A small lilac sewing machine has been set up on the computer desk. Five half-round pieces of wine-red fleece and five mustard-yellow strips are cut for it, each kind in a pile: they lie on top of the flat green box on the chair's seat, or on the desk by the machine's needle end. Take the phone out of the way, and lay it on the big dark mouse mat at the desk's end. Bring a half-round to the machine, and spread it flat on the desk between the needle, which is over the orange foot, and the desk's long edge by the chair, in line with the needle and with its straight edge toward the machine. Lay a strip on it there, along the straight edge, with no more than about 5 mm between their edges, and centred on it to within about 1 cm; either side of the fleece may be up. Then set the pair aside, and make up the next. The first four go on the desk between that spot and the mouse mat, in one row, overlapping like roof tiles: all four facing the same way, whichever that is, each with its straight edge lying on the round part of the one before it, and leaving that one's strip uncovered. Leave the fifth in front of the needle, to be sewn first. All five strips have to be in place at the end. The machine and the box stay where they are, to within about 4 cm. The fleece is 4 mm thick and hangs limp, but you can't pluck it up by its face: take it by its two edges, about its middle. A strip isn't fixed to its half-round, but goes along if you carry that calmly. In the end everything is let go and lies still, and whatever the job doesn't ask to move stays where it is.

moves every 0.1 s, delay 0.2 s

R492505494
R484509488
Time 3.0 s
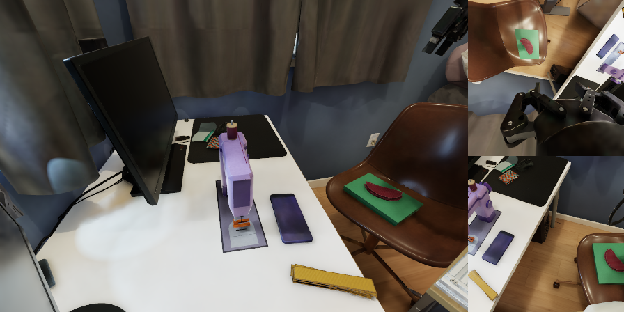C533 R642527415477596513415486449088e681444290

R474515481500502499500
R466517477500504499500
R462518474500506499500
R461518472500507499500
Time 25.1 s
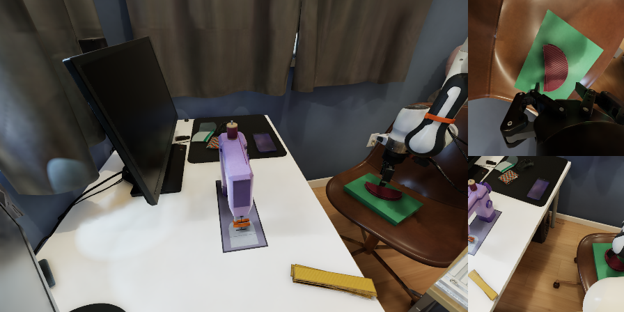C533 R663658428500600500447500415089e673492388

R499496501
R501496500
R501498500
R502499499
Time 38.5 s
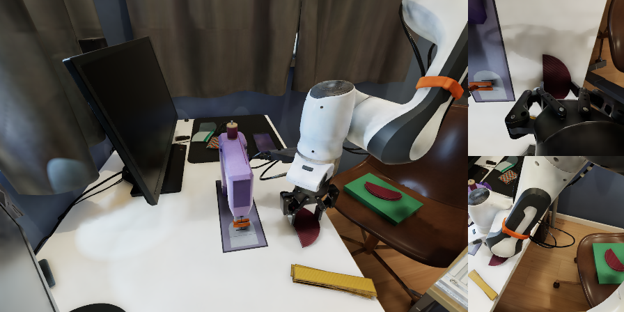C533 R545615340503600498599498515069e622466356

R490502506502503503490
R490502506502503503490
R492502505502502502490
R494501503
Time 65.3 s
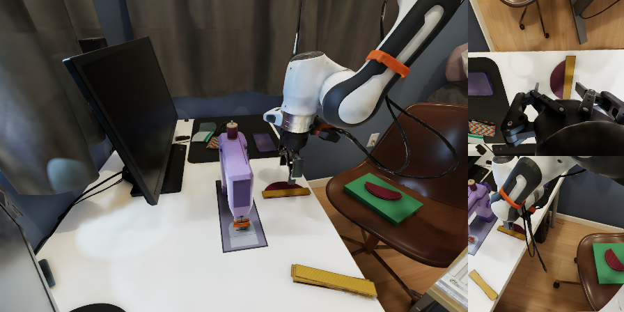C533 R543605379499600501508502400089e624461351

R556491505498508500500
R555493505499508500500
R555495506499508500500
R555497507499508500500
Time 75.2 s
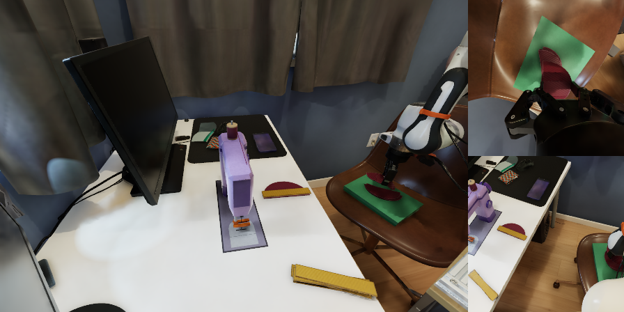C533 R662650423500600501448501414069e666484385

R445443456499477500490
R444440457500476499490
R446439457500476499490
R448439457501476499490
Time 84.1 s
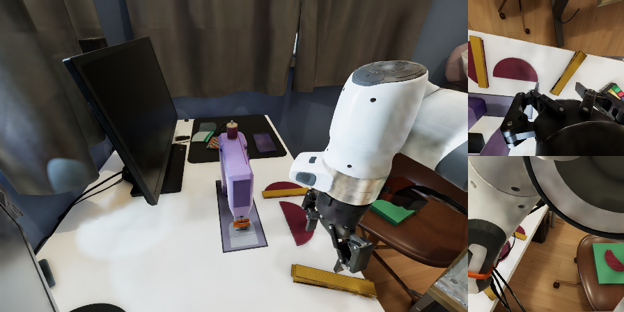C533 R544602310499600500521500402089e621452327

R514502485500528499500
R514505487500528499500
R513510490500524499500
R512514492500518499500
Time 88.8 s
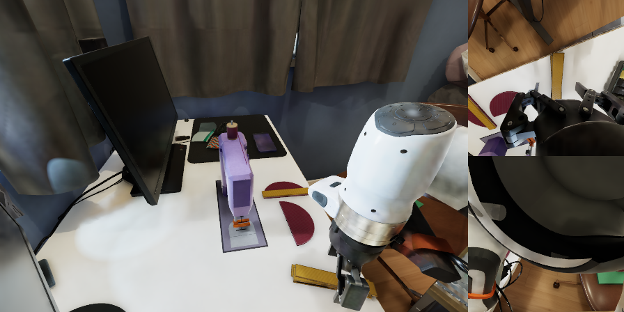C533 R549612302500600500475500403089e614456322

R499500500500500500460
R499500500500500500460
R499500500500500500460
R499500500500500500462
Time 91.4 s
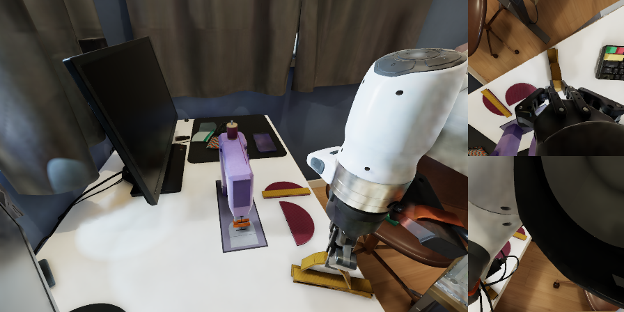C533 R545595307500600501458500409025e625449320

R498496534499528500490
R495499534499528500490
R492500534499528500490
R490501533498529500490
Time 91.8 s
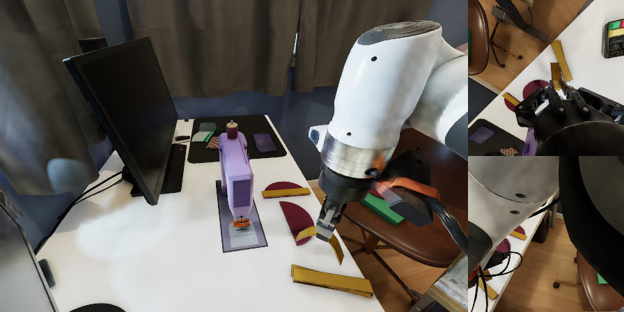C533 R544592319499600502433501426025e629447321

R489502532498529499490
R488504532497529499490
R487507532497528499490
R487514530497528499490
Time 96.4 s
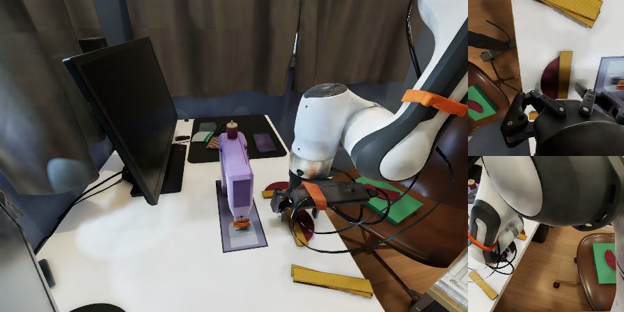C533 R541617342501600500401501488089e611461332

R505501501
R505501500
R505501500
R504501500
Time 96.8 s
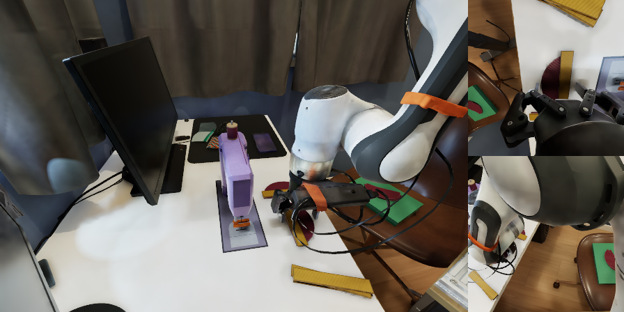C533 R541617342500600500401500489089e611461332

hold
hold
R499498498
R499498498
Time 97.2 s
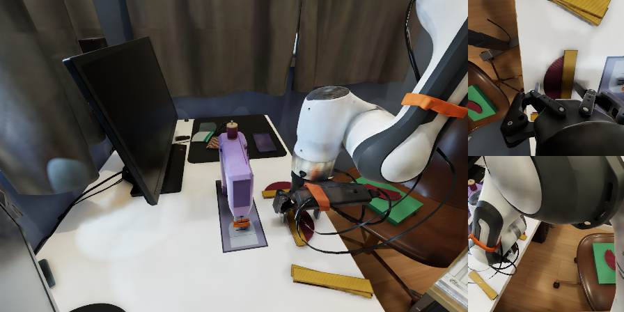C533 R542618343500600500401500487089e611461333

R499498498
hold
hold
hold
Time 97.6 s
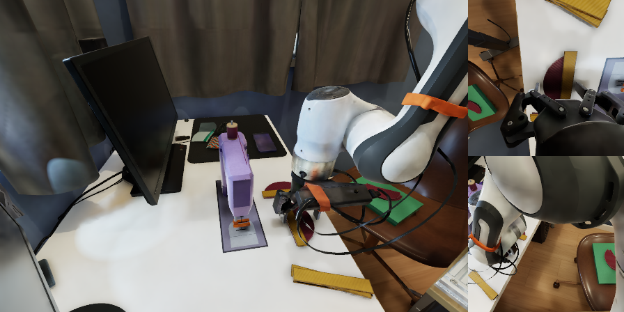C533 R542618342500600500401500487089e611461333

hold
R500499500500501500472
R500499500500501500472
R500499500500501500475
R500499500500501500486
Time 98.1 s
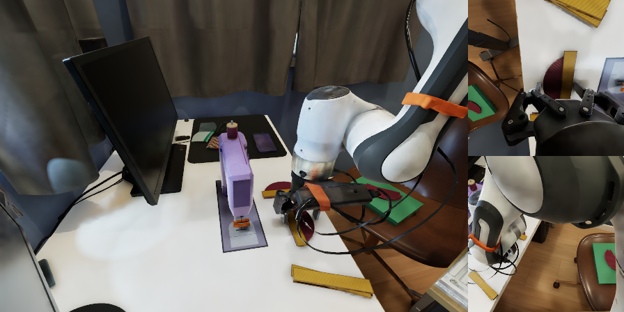C533 R542617342500600500401500487075e611461333

R503498499500501499491
R504500499500501499491
R503500499500501499491
R503500499
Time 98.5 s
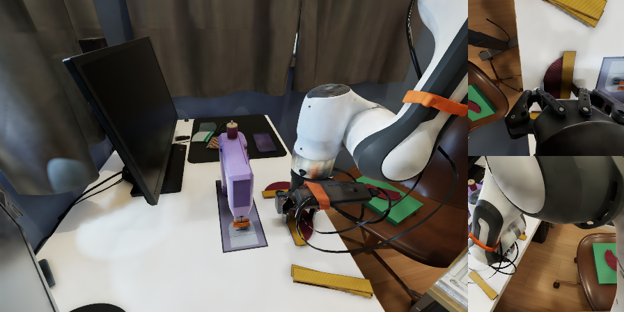C533 R542617342500600500401500487069e612461333

R503500499
R503500499
R503500499
R503500499
R503499499
R502499500
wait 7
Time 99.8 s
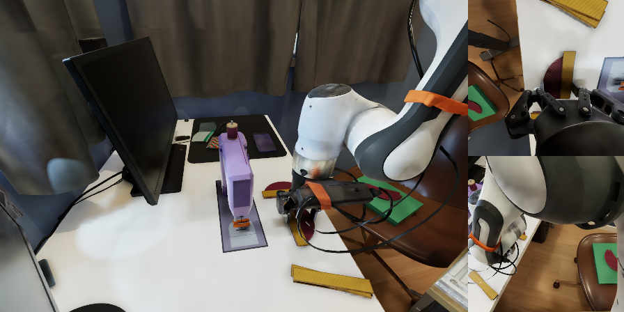C533 R542616342500600500401500487069e612460332

hold
R499490500
R499480500
R499467501500497500490
R499457502500493500490
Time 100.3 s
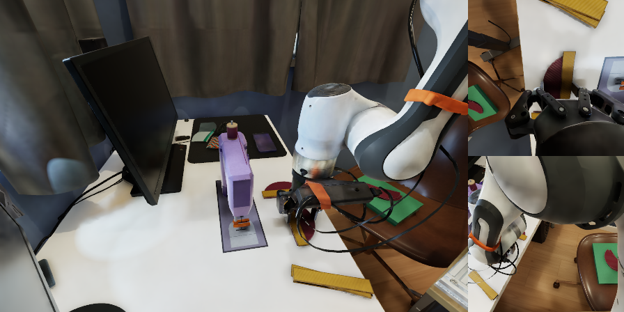C533 R542615342501600500401501488069e613459332

R500456506500485501490
R501459513499479501490
R502469520499475501490
R501478524499472500490
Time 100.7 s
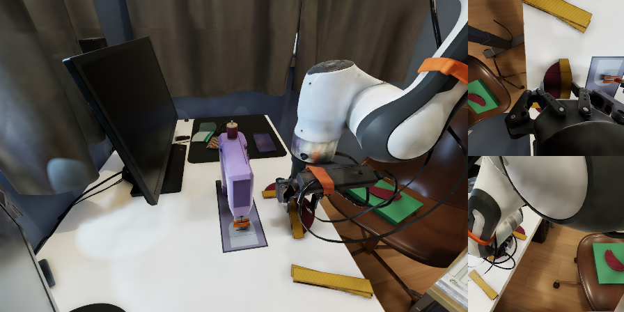C533 R541603344500600501402501480069e619454330

R499487526499471500490
R496492527499471500490
R493496528499471500490
R490497530499470500490
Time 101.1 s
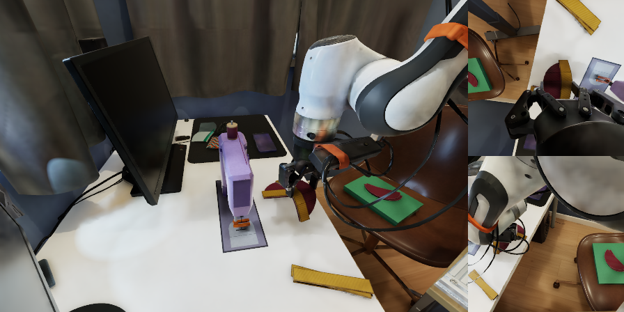C533 R542597351501600501410501456069e625451331

R489498531499470500490
R488500531499470501490
R487502532499470501490
R487504533499470500490
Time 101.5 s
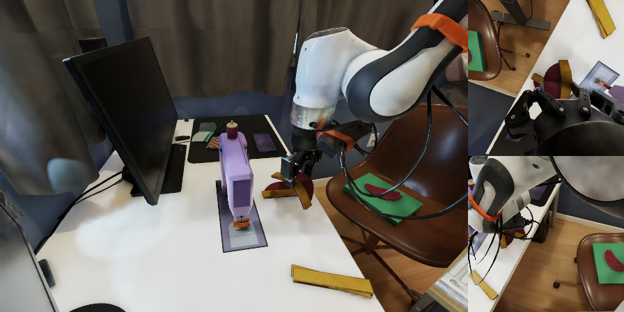C533 R542594359501600501425501434069e626451334

R486505533499469500490
R485505534499469500490
R485505535499469500490
R486505535500470500490
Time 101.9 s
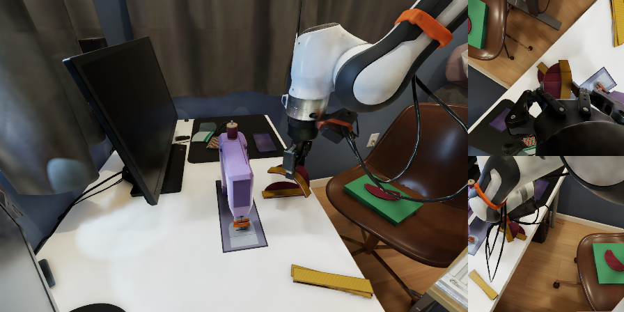C533 R541593367500600500446500416069e626452337

R486508535500470501490
R486510535500470501490
R486517532500469500490
R486523530499469500490
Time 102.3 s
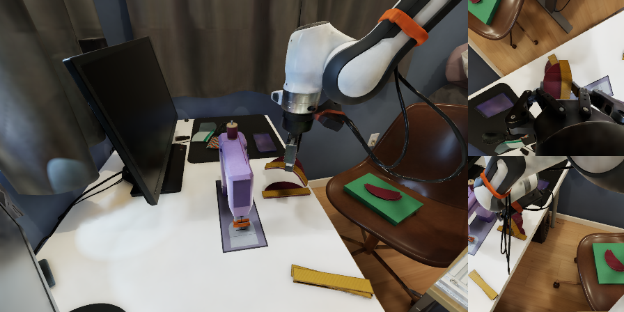C533 R540593376500600500470500405069e625455341

R487531524499470500490
R487537519499472501490
R487531514499479501490
R486530511500486502490
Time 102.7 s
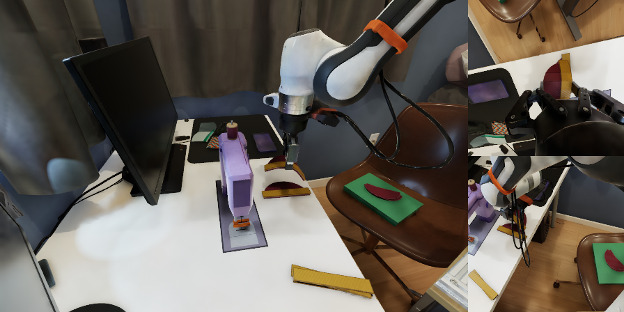C533 R540598381502600500497500400069e623458346

R485527509500491504490
R485526509501493504490
R486525509501494504490
R487521510501495504490
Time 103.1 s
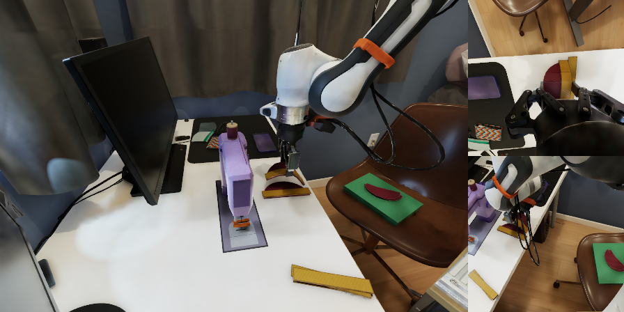C533 R540605382503600499505499400069e620462350

R487519511501496504490
R487518511501496504490
R488518512501496504490
R488519511502496503490
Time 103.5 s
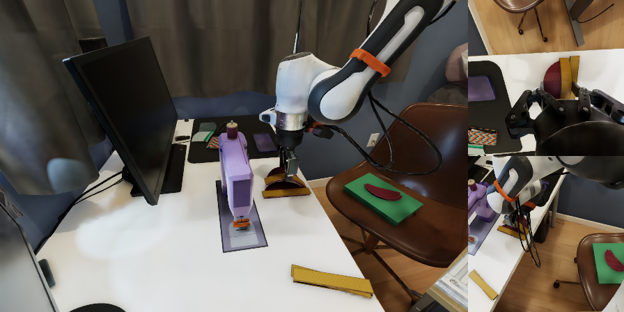C533 R539608381503600498506498400069e619465351

R488519511502496503490
R488516511502496503490
R487513510502496504490
R487511510502496504490
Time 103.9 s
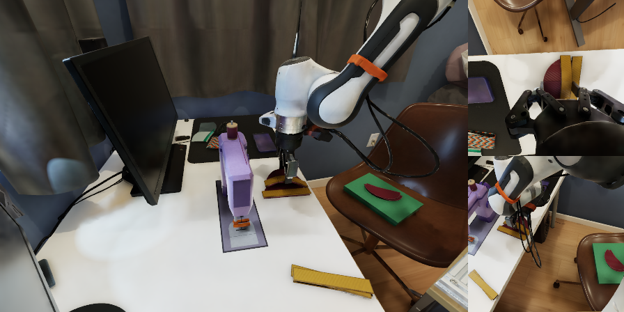C533 R539611382503600498506498400069e618466352

R488509509502496504490
R488509509502497503490
R489509509502497503490
R490509508501497503490
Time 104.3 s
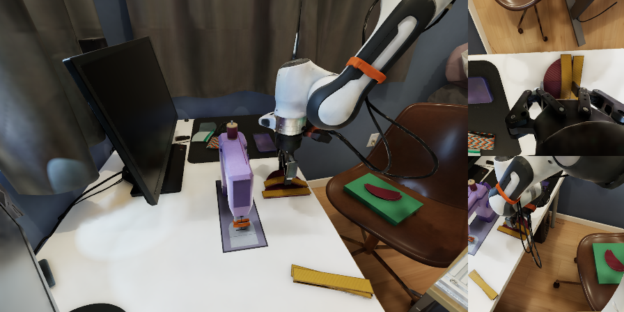C533 R538612382502600499507499400069e617467353

R493507505
R496504503
R498501502
R500498501
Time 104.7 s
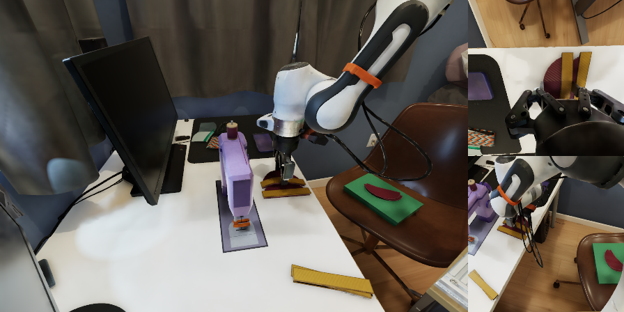C533 R536614384500600500509500400069e616469354

R501497500
R502497499
R502498499
R502498499
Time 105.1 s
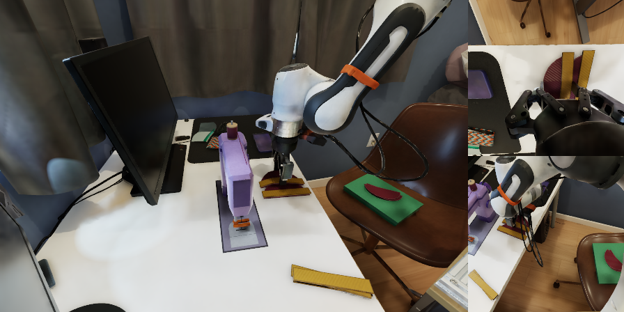C533 R536614384500600500509500400069e616469354

R502498499
R502498499
R502498499
R502498499
R502498499
R502498499
R502498499
R502499498
R503499498
R503500498
R502500498
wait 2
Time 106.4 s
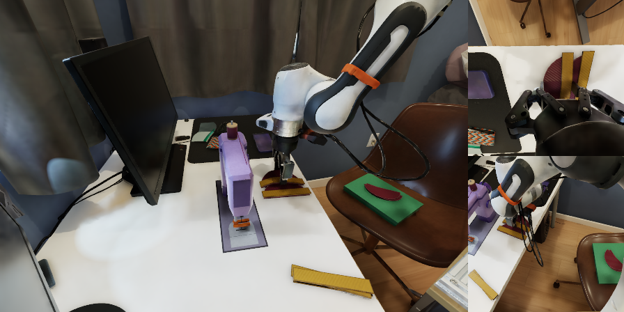C533 R536614384500600500509500400069e616469354

hold
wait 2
R500499500500500500520
R500498500500500500520
R500488500500500500519
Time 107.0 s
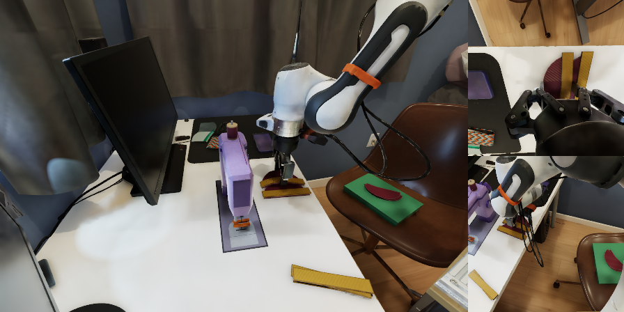C533 R536614384500600500509500400070e617468354

R500478500500500499509
R510468502
R519461504
R533466506499502499500
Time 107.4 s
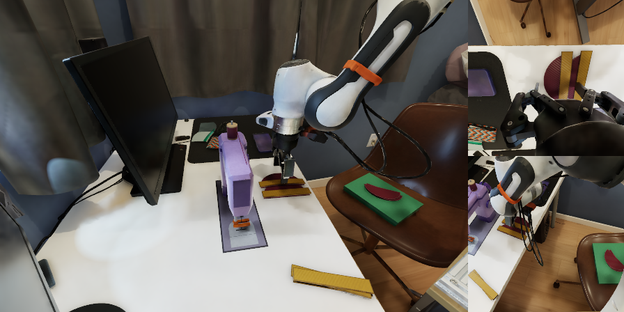C533 R536610385499600500510501400089e619466353

R542474508499503499500
R548485508499505499500
R550493508499505499500
R548497508499506500500
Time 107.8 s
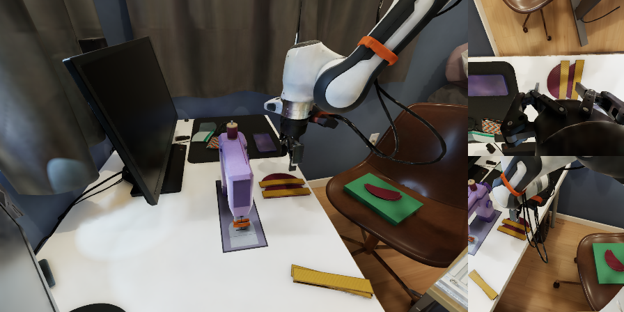C533 R548601389501600500507500400089e626459350

R545498509500506502500
R543500510500507502500
R543501511501507502500
R542503512501507502500
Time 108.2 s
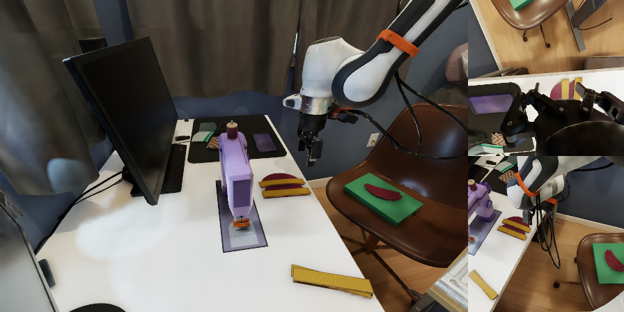C533 R560601391502600499502499400089e632455349

R541505513501507502500
R540508513501506502500
R540510514501506502500
R539513514501507502500
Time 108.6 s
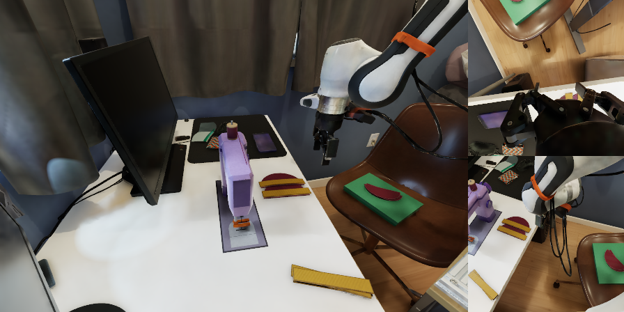C533 R576603395502600499494499400089e637452349

R538515514501507503500
R537517514501507503500
R536519514501507502500
R535522515501507502500
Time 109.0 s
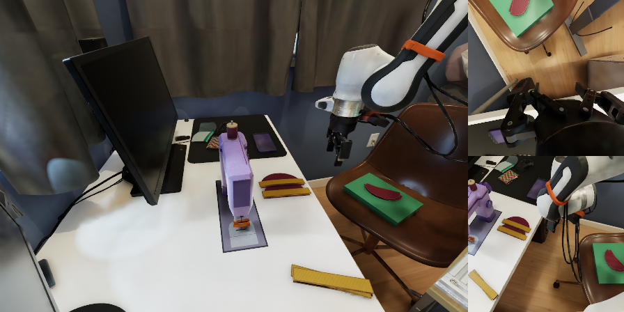C533 R589607399502600499488499401089e640452350

R533526515501506502500
R533529516501506502500
R533531516501506502500
R533532517501506501500
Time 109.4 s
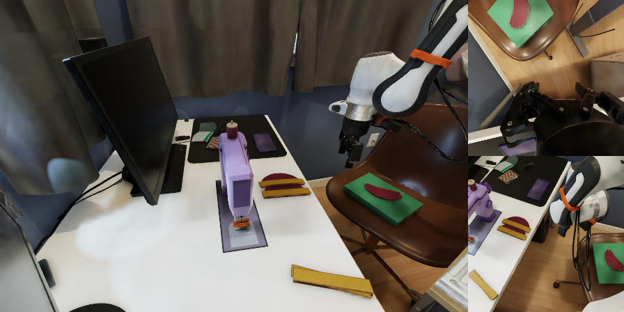C533 R599612401501600499481499402089e642453353

R534532518501506501500
R534532518501505501500
R534533518501505501500
R535533518502505501500
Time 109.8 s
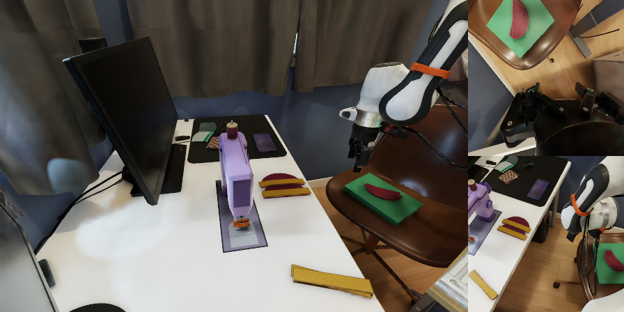C533 R612620405501600499474499404089e643458360

R535533519502505501500
R536533519502505501500
R536533520501505500500
R536534521501505500500
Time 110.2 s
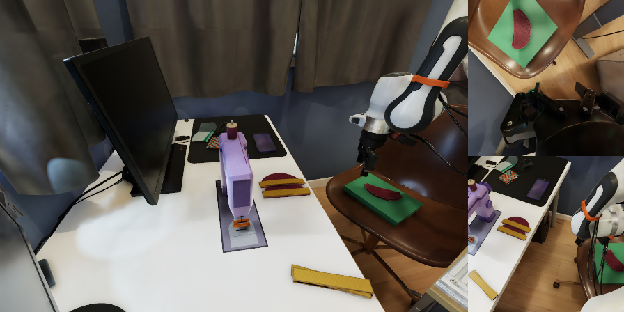C533 R623628407500600499467499406089e646462366

R536534523502505500500
R536535524502505500500
R536536524502505500500
R537537524502505500500
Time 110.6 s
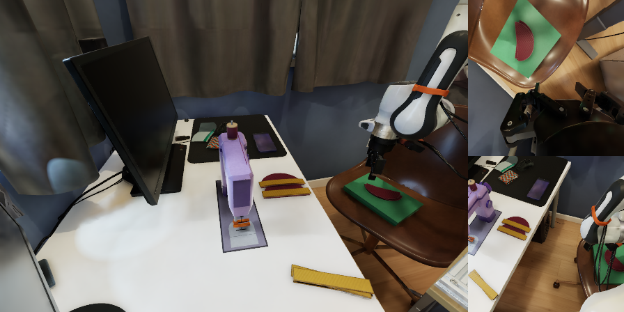C533 R635635410500600498461499408089e649468373

R537537524502504500500
R538537523502504500500
R538537523502504500500
R539537523502505500500
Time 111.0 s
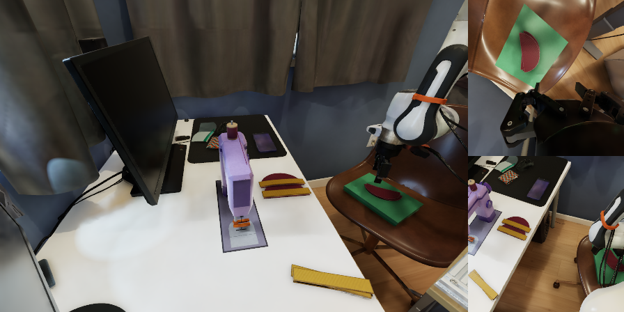C533 R646642414500600498455498411089e655474379

R539537523502505500500
R539538522502505500500
R539539522502504500500
R535543521502503500500
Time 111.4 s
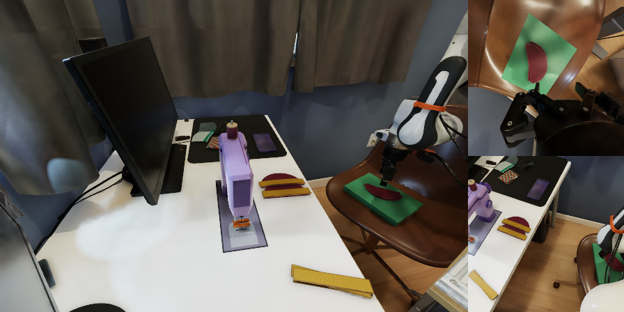C533 R656648417500600498450498414089e661481383

R531544520502502500500
R522539517
R515538514
R509535512
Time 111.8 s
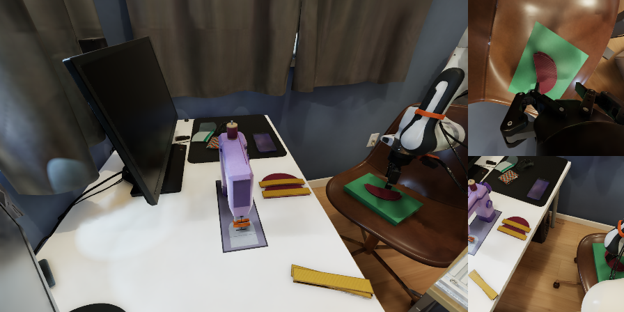C533 R666658421500600498446498416089e667489387

R507533512
R507530511
R507525510
R507523509
